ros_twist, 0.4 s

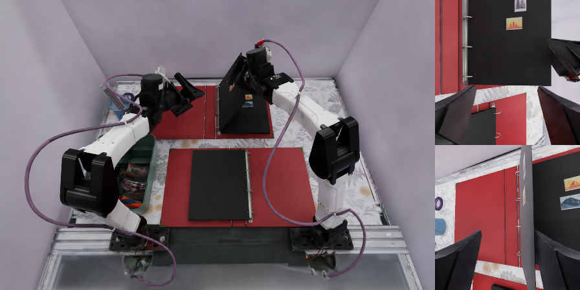R 524 -39 227, 81 28 -51, -2 -87 -49, 63. L 444 119 226, 76 -50 -41, 1 -62 79, 80. Camera -128 21 852, 52 2 -86, 0 -100 -2

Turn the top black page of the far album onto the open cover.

right_twist: {linear: {x: 0.030, y: 0.178, z: 0.046}, angular: {x: 0.41, y: -0.07, z: -0.03}}
right_gripper: {position: 0.054}
left_twist: {linear: {x: 0.000, y: -0.002, z: 0.000}, angular: {x: 0.00, y: 0.00, z: 0.00}}
left_gripper: {position: 0.080}
